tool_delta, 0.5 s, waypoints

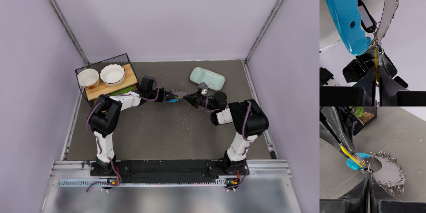R 120 840 530, -86 1 50, 50 2 86, 2. L 60 832 528, 85 49 21, 12 -55 83, 4. Camera 960, -3 87 49, 100 3 0

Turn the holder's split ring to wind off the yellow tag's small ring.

R500501500499501499498 L510485501505504496496
